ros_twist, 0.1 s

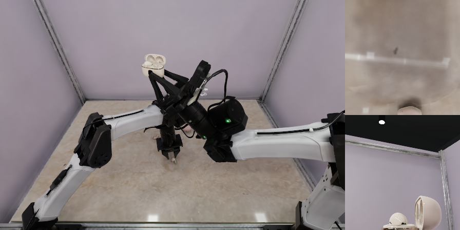R 211 26 475, 30 68 67, 92 -39 -1, 23. L 296 5 37, -8 -8 -99, 19 -98 7, 25. Camera -153 -16 674, 75 2 -67, 1 -100 -2

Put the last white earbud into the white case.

right_twist: {linear: {x: 0.000, y: 0.000, z: 0.000}, angular: {x: 0.00, y: 0.00, z: 0.00}}
right_gripper: {position: 0.000}
left_twist: {linear: {x: 0.001, y: -0.007, z: -0.019}, angular: {x: 0.01, y: -0.03, z: 0.02}}
left_gripper: {position: 0.024}
